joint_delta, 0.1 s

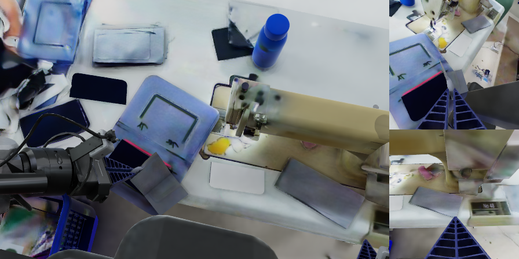R joints 63 -39 -9 -145 -23 23 -74, 198 -349 151, 77 0 -64, 0 -100 0, 0. L joints -45 92 -89 -130 18 -1 38, 238 142 140, 27 -71 -65, -79 -55 27, 9. Camera 139 -15 1134, 21 5 -98, 21 -98 0

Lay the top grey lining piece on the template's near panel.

L631498599547502473525491
